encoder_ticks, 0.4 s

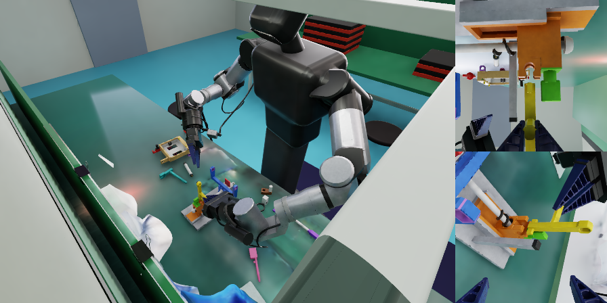R joints -14 -41 13 -107 -84 58 137, 378 -76 169, 24 81 -53, 37 43 82, 69. L joints -51 56 -68 -72 152 44 15, 416 75 131, 13 -84 -53, 99 16 0, 11. Camera 644 618 871, -39 -65 -65, -86 51 0
1887,1585,2201,826,1095,2709,3607,69,1466,2689,1273,1225,3779,2548,2215,11

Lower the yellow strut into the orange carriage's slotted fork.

1887,1585,2201,826,1095,2709,3607,70,1469,2683,1273,1232,3780,2548,2219,0
